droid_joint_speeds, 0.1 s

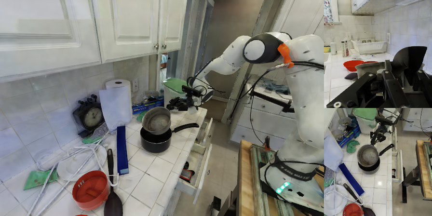R joints -23 36 -8 -114 87 76 33, 576 -16 217, 33 94 11, 94 -33 -2, 21. Camera 326 585 585, 39 -77 -50, -88 -48 6

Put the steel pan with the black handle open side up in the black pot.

[0.05, 0.09, 0.01, -0.01, 0.01, 0.26, -0.10, 1.00]
